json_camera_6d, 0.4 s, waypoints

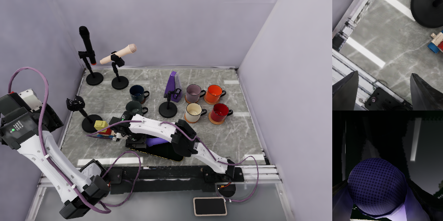R -107 171 838, 9 52 85, 4 -85 52, 49. L -451 62 608, -45 -5 89, 79 -49 37, 52. Camera 858, 2 -51 -86
{"right": {"position": [-0.107, 0.171, 0.838], "rotation": [-0.995, 0.014, 0.097, 0.038, -0.853, 0.520], "gripper": 0.049}, "left": {"position": [-0.451, 0.062, 0.608], "rotation": [-0.417, -0.872, -0.257, 0.792, -0.487, 0.368], "gripper": 0.052}}

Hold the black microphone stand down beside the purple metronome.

{"right": {"position": [-0.105, 0.168, 0.835], "rotation": [-0.996, 0.010, 0.094, 0.040, -0.855, 0.518], "gripper": 0.008}, "left": {"position": [-0.456, 0.061, 0.601], "rotation": [-0.498, -0.792, -0.354, 0.707, -0.607, 0.363], "gripper": 0.052}}
